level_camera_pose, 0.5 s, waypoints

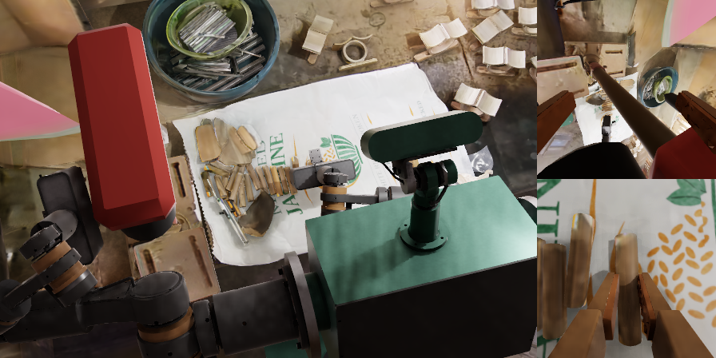R 116 1491 581, -8 91 41, 98 0 21, 12. L -308 1028 342, -6 88 48, -25 -48 84, 72. Camera 1524, 0 94 35, 100 0 0
R529873395492591541598500521012 L423757335494588548475452584072

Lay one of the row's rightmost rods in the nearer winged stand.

R536856399491591541598500520008
